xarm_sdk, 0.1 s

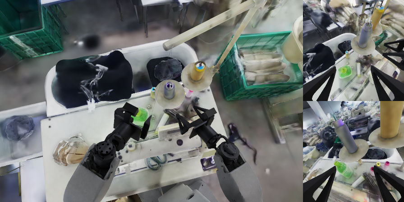R 364 -237 337, 93 2 -36, -10 -95 -31, 89. L 456 -72 395, 34 -75 -57, -88 -47 9, 83. Camera 329 -40 1041, 21 -14 -97, -55 -83 0
right.set_servo_cartesian([364.1, -236.8, 336.7, -139.1, -61.6, -43.3])
right.set_gripper_position(844)
left.set_servo_cartesian([455.7, -72.3, 395.5, 170.6, -54.5, -54.1])
left.set_gripper_position(784)

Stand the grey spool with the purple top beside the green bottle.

right.set_servo_cartesian([363.3, -235.0, 334.7, -139.1, -61.6, -43.3])
left.set_servo_cartesian([462.0, -128.0, 399.0, 174.3, -52.2, -67.6])
left.set_gripper_position(776)
